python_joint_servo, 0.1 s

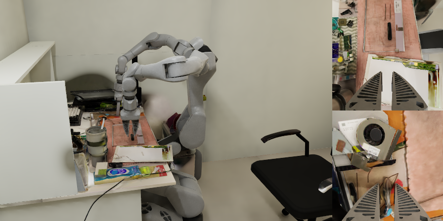R joints 34 -60 -152 -85 -55 47 12, 237 -435 13, 14 1 -99, -1 100 0, 38. L joints -34 73 127 -137 -45 53 -44, 120 172 116, 1 -26 -97, -100 -6 0, 27. Base. Camera 57 1697 805, -8 -94 -34, -100 9 0
right.servo_j([0.599, -1.053, -2.647, -1.477, -0.955, 0.828, 0.214])
right.gripper.move(0.038)
left.servo_j([-0.596, 1.280, 2.209, -2.392, -0.786, 0.928, -0.776])
left.gripper.move(0.027)
base.move(0.000, 0.000, 0.000)

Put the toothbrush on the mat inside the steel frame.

right.servo_j([0.593, -1.049, -2.645, -1.474, -0.956, 0.825, 0.214])
right.gripper.move(0.039)
left.gripper.move(0.028)
